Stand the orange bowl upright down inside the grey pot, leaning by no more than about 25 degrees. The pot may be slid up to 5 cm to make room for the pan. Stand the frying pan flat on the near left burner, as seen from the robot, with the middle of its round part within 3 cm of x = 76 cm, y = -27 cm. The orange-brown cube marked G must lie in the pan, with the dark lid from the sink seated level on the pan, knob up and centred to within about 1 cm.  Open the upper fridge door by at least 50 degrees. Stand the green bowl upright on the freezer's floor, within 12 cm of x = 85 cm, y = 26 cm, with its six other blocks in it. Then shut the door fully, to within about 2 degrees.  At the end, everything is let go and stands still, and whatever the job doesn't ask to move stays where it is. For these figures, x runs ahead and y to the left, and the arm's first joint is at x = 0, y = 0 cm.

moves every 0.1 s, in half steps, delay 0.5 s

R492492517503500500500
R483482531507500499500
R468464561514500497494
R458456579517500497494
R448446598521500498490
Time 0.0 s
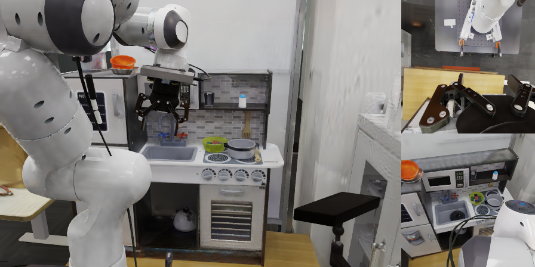C517 R467570465483596477401484504090e441492368

R447444605523498497495
R447442608524500496490
R445442603524500496495
R445442603523500497491
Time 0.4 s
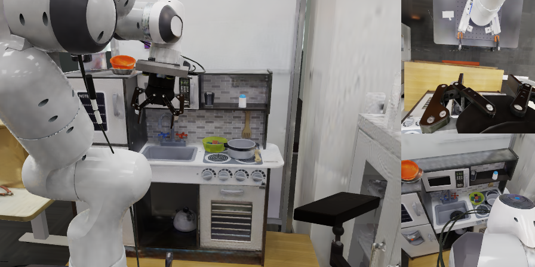C517 R461564476485598486401485503083e441491370

R447442605524500498500
R445442606524498498491
R447442605524498496495
R447442605524500496490
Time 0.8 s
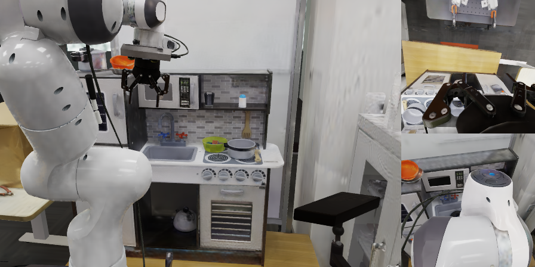C517 R450552498487599504401488499073e442489377

R448440606524500496495
R448442606524500496490
R448442606524500496500
R445440606524500496490
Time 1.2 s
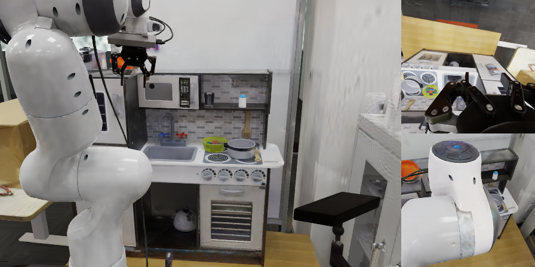C517 R438540519489597521401490496063e441487386

R448440606524500496494
R448440606524500496490
R448442606524500496495
R452444599523500497492
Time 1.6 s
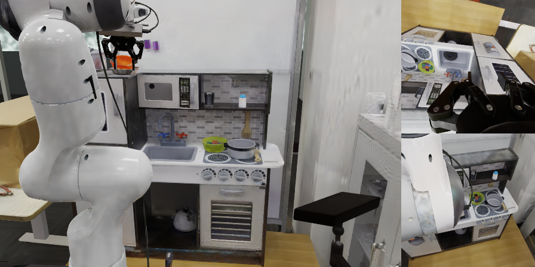C517 R427527541492592539400493494053e440486397

R454448592520500497500
R468462567514500497495
R478472548510500499500
R493486521
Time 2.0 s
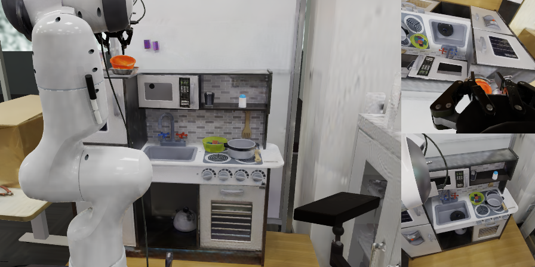C517 R416515563494584554400497492042e438487411

R499494507
hold
hold
hold
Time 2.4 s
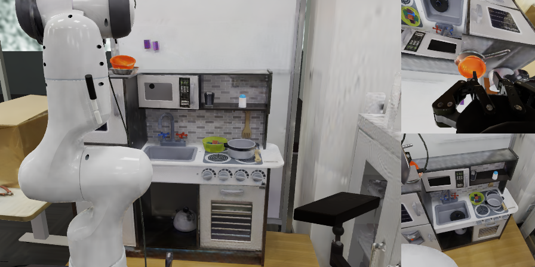C517 R408507577494577563400500492037e436489422

R496510510
R490518521503500497500
R482538547506500497500
R476548561507500496500
R472558574507500496500
R471558578510500496500
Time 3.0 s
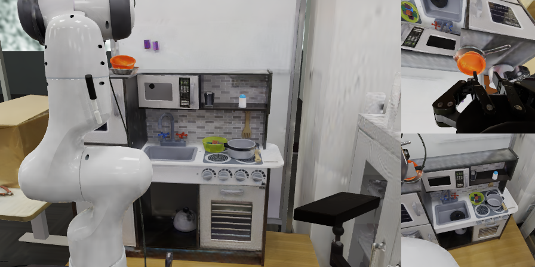C517 R408506578494577564400500492037e435490425

R479552567506500497500
R492546551
R502526530
R499516518
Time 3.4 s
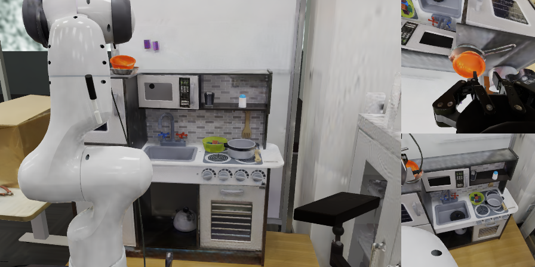C517 R404516589497574567400503492037e434493432

R499514513
R500512514
R501506510503500500464
R500500506503500500464
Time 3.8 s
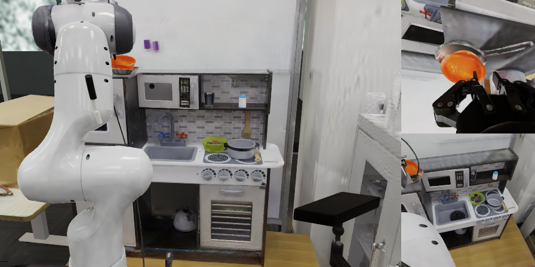C517 R401526600497573568400504492037e432498441

R500498500501500499466
R501500499500500500477
R503500500500500500487
R503502500500500500492
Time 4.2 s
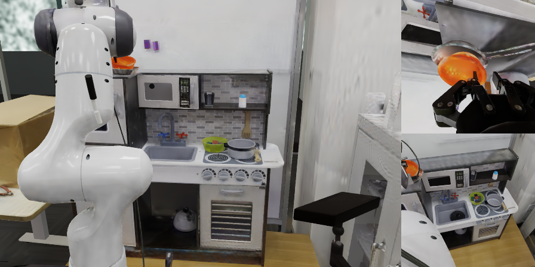C517 R400529602497573569400504492034e432500443

R500500500500500500492
R500500500500500500492
hold
R504482493
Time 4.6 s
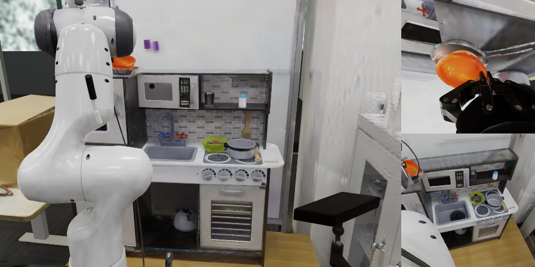C517 R400528602497572569400504492008e432500444

R507464484
R525440463
R542430452497502500492
R580456442496506501492
R603490439493508501492
R619518443494508500492
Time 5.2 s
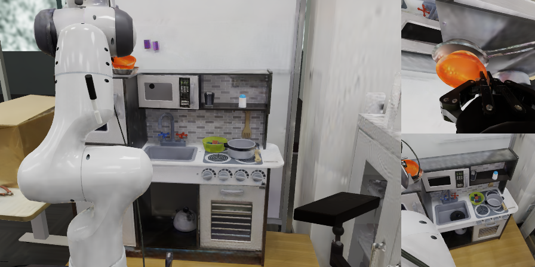C517 R401525601497572569400505492008e433498441

R614518447494508500492
R610532454493508501492
R613544463493510501492
R612562475493510501492
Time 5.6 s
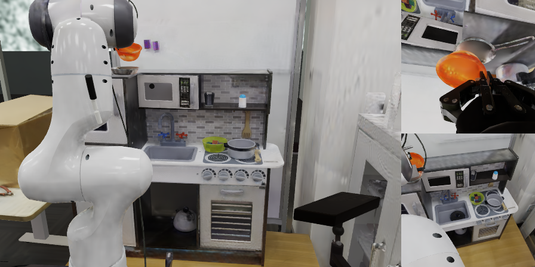C517 R416516589500574567400504496008e436493432

R603568484494510500492
R602572488494510500492
R603572490496510501492
R603572490494510503492
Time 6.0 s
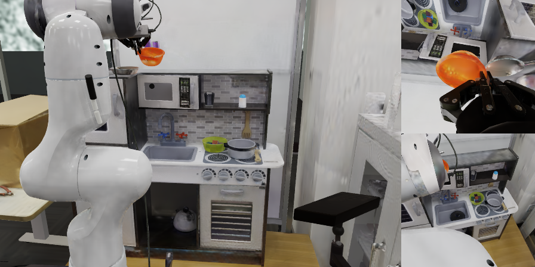C517 R441522580504578563400503503008e440489422

R603572492493508501492
R605572494492508500492
R603574495494510500492
R602578500494510500492
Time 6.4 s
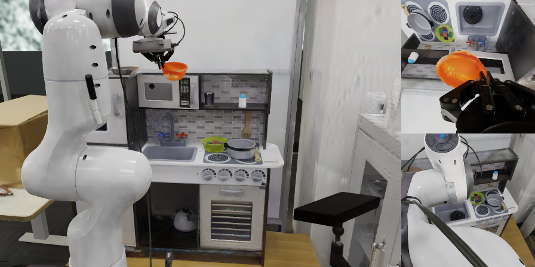C517 R463536576509580559401503511008e443489421

R598580504494510500492
R593584514493510501492
R592584521494508500492
R588588528496508501492
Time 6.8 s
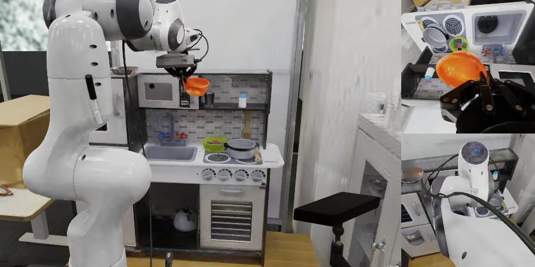C517 R486552574512584553402503518008e447491426

R586590532496508501492
R577586534494508500492
R569578535494508500492
R550554527496504501492
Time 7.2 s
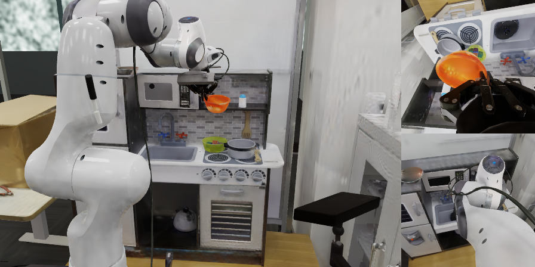C517 R506570574516586548403503526008e452496435

R537538517499502501492
R516514507
R501502504
R497498506
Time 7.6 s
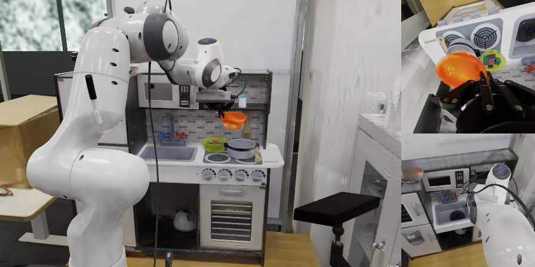C517 R522588580518588544405504532008e458505447

hold
hold
hold
R503514517
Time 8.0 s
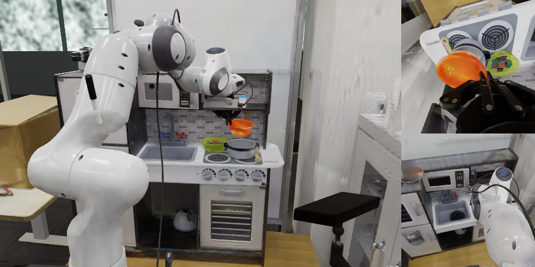C517 R527593582518589543406504533008e461510452

R507528530501500504492
R516554555504500507492
R523568568509498508492
R517574556506498506492
R510574535
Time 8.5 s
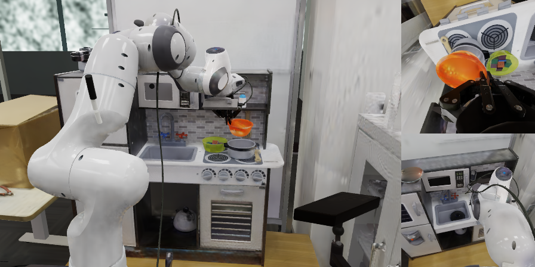C517 R527593582518589543406504533008e463512454

R500552514
R500534508
R500522503
R500518503
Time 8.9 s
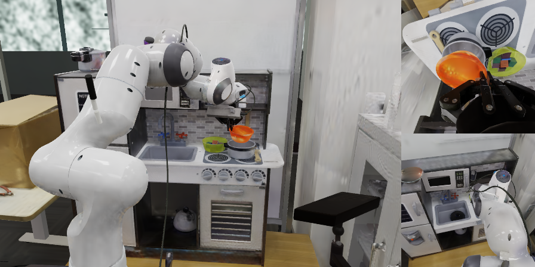C517 R530607593514588546405498532008e467522461

R500510503
R500504503
hold
hold
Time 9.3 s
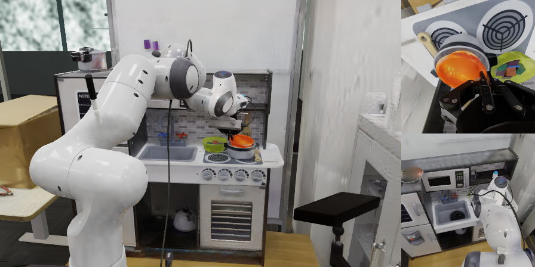C517 R530616595513588546405498532008e469529465

hold
R500500500501500501515
R500500500501500501515
R501500501501500499514
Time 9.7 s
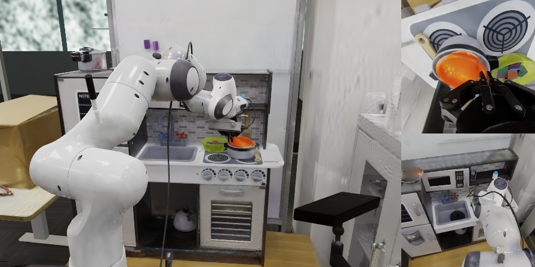C517 R530617595514588546405498532008e469530465

R499500501500500500505
R494486494
R494470486
R467460499507498496506
R439464516514496491506
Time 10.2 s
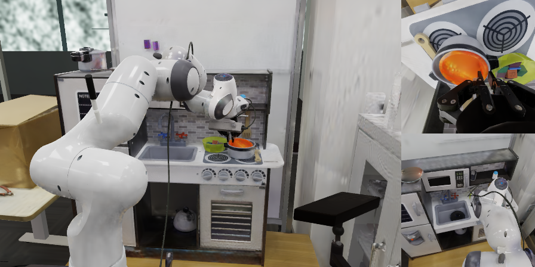C517 R531617595513588547405497532023e469530465

R418484537521496490512
R420494541520498491507
R446492531516498493509
R462492521511498494500
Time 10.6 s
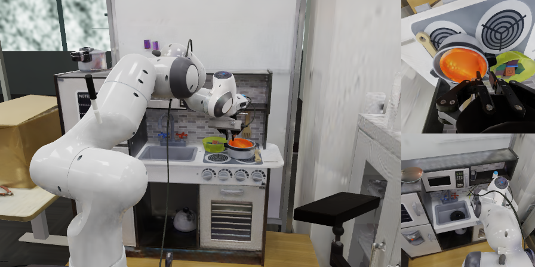C517 R529612595513587548405497532023e467527464

R487496507
hold
R503498497
hold
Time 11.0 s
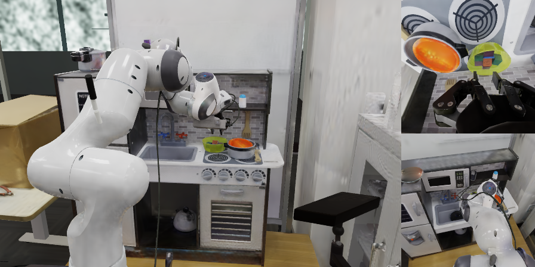C517 R512609603517578560404499528036e462523464

hold
hold
hold
hold
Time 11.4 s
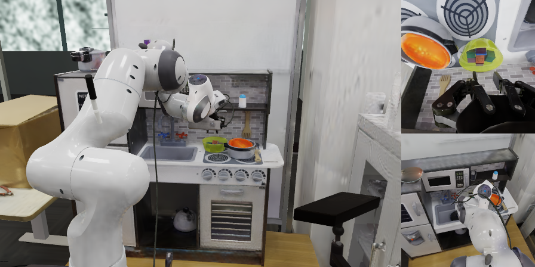C517 R511609604518577562404500528039e460524464

hold
R503516511500498500500
R507530521500494500500
R513554541500490500500
R519564549500488500500
R511552540500492500500
R504534527
R497518514
R500514511
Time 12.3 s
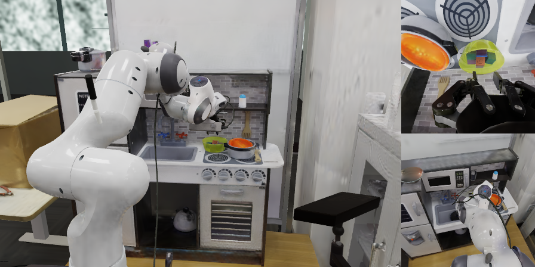C517 R512614607516577562403500525039e462528467

R504512507501500501461
R503504506501500501461
R501498504503500500464
R499500504501500499474
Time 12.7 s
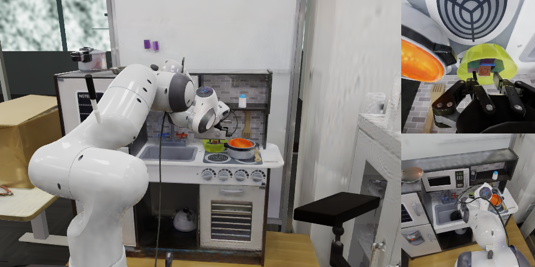C517 R513623612514577562402500521039e465539471

R499502501500500500477
R499500501500500500477
R501500501500500500477
hold
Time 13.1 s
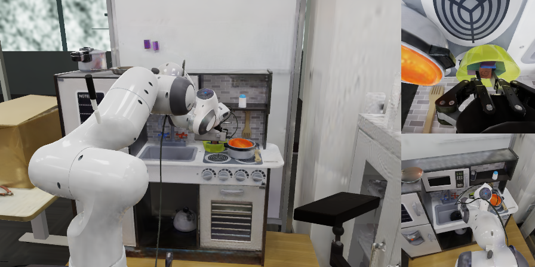C517 R514624613514577562402500522024e466541471

hold
R499482493
R497464486
R490436468
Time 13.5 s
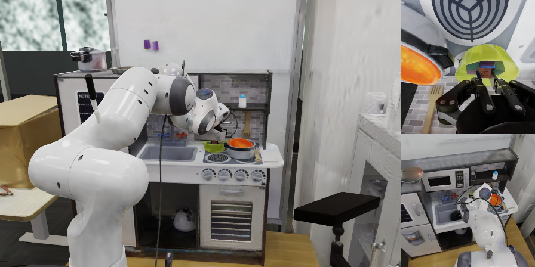C517 R513624613514577562402500522024e465540471

R484426453
R469426424499496501490
R456434403499492501490
R444436394500492500490
R443430398500492500490
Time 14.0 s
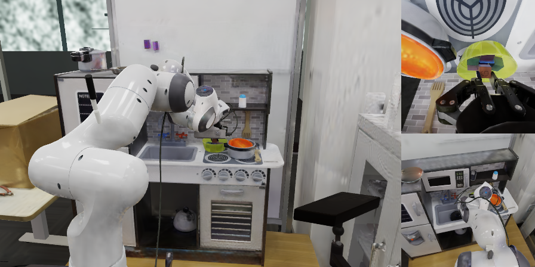C517 R513617611514577563402500522024e465533468

R433420420500492500490
R429412432497492500490
R422404456497494500490
R419402471497494500490
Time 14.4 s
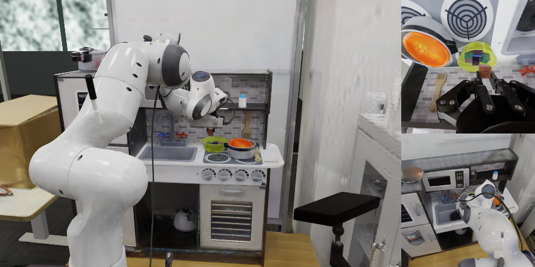C517 R506602594511577562402500518024e461514455

R422402482497494500490
R426404483497494500490
R425400485497494500490
R424400486
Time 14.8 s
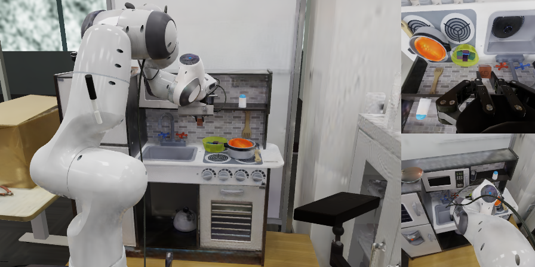C517 R491584581508578562401500512024e454498439

R424400486497496500490
R425402488499494499490
R418406495497494500490
R412410500497494500490
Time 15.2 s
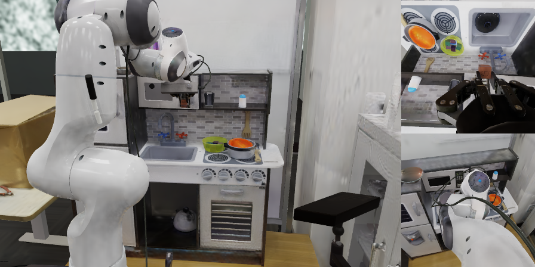C517 R475563579505578562400500507024e447492428

R404420515497494500490
R401428523497494500490
R397442539497494500490
R394450547499494499490
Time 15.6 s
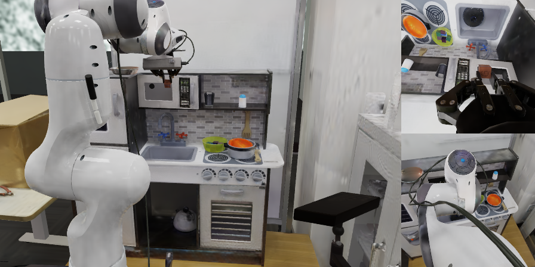C517 R459541577502579562400500503024e443489421

R401460549
R410462543499496499490
R435472531
R456478524
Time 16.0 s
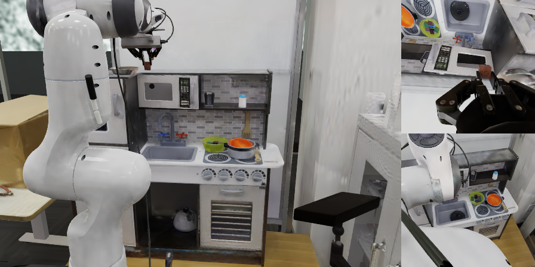C517 R438526581498580561400499498024e440490424

R482492510
R494496503
hold
hold
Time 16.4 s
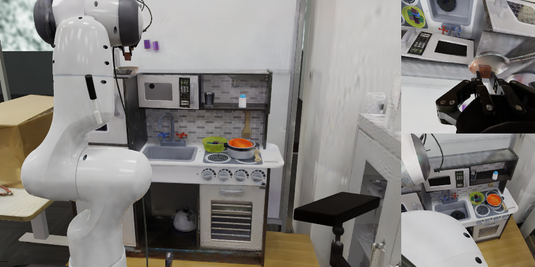C517 R419518590497580560400500495024e438494433

hold
hold
hold
hold
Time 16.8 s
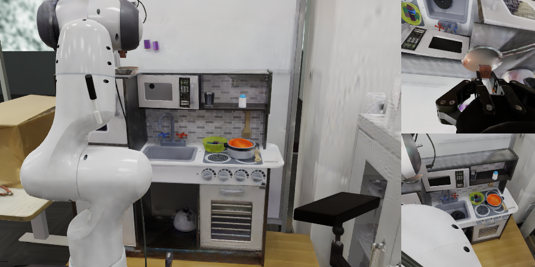C517 R417517591497580560400500495024e437495437

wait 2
R497512508510498501490
R496522518518498501490
R492540531534500503490
R492546537541500504490
R492552537540500503490
R497554534533500501490
R496534527517502500490
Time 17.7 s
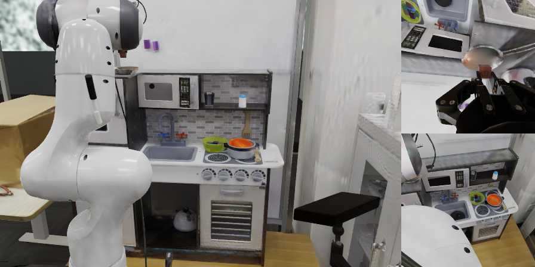C517 R416519593496576565400500494024e437495436

R497528517
R501512510
R500510508
R500510508
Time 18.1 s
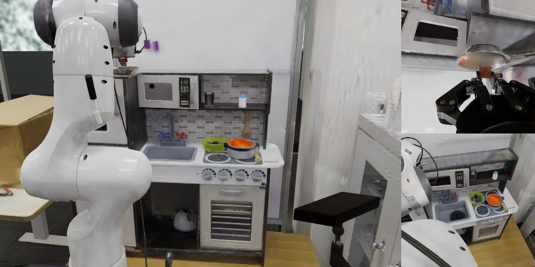C517 R414529600495557582400500494024e438494434

R499502507
R501496504
hold
hold
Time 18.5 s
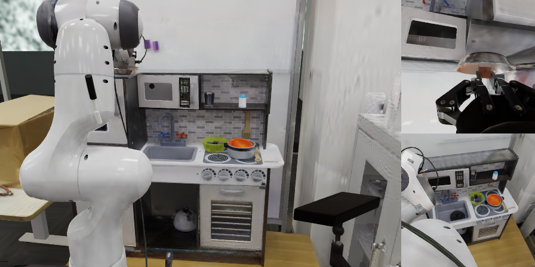C517 R414533602495555583400500494024e438495437

hold
hold
R501498501500500500519
R501498501500500500519
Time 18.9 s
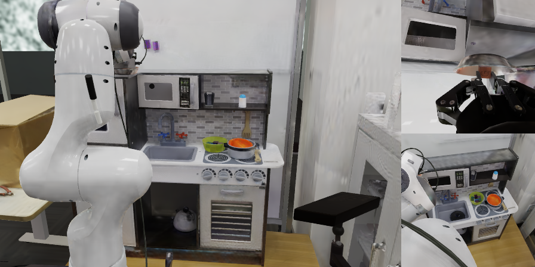C517 R414534602495555583400500494024e437496437

R500500500500500500519
R500502500500498500511
R500486489
R500470477
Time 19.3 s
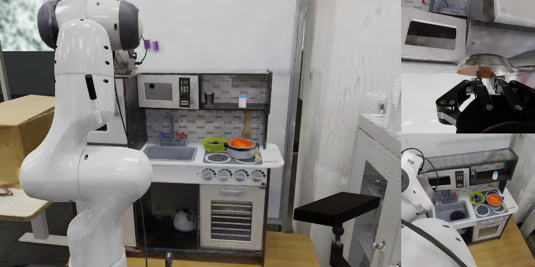C517 R414534603495555583400500494024e437496437

R496462445487504501500
R493466422475506500500
R487482411460508500500
R490502414452510500500
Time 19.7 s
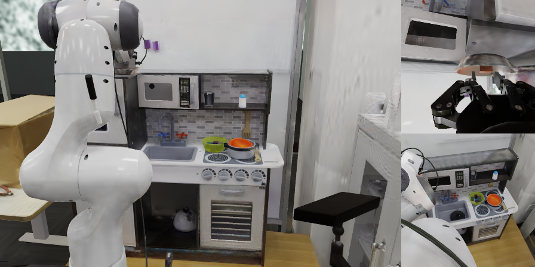C517 R414533603495555584400500494043e437495436

R488516421448510502500
R488510424449510503500
R488528421451510502500
R487550425450510499500
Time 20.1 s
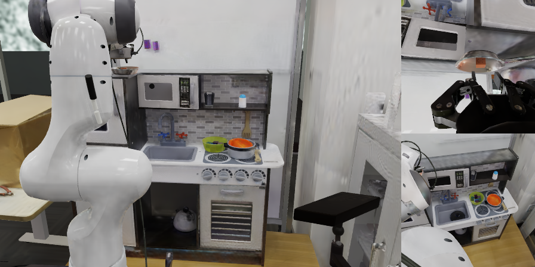C517 R413526589498567574400499498043e437492429

R488590455469508500500
R493610482484504501500
R499612501
R500594508
